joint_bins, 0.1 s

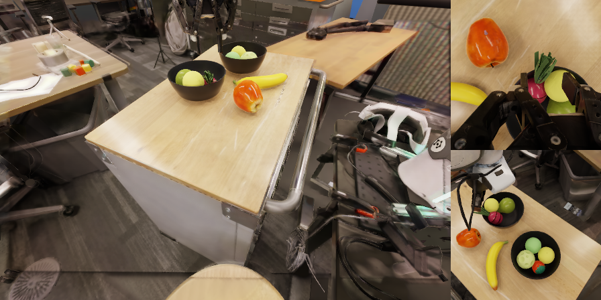R joints 10 18 -14 -96 20 102 40, 598 38 147, -18 26 -95, 77 64 3, 47. Camera 370 446 305, 29 -61 -74, -91 -41 -2

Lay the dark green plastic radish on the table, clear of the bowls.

127 130 128 131 130 127 129 136
